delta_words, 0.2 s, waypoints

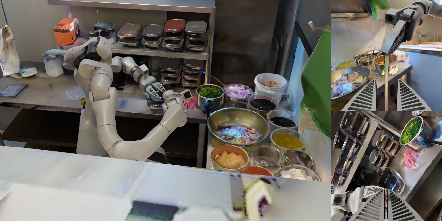R 30 953 1528, -2 40 92, 43 83 -35, 3. L -17 1001 1598, 63 21 -75, -78 13 -61, 38. Camera 1219, 0 56 83, 100 0 0

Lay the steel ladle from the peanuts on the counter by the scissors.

R tipaway 0 close 3 L right 4 near 4 tipaway 0 open 2
